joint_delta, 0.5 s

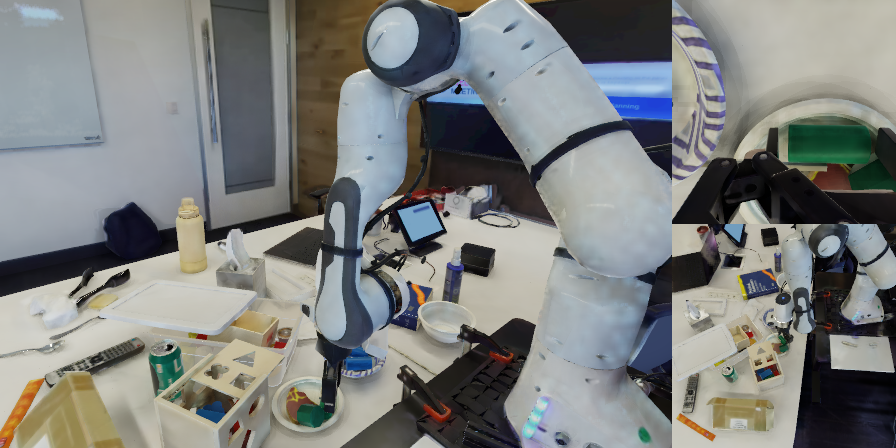R joints 12 43 5 -146 9 188 -34, 370 116 36, -3 3 -100, -65 76 4, 71. Camera -100 555 651, 69 -64 -34, -67 -74 3

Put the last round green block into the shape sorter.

R502506500505500500508501
